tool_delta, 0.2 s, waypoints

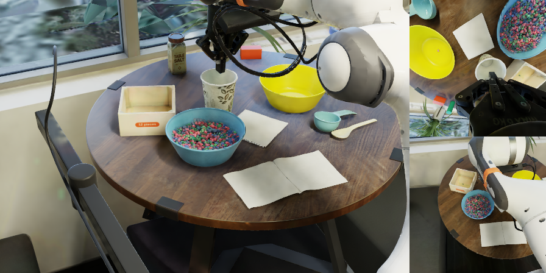R 36 617 1226, -4 100 8, -86 0 -51, 2. Camera 759, 0 55 83, 100 0 0

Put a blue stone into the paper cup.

R500501529500499500498
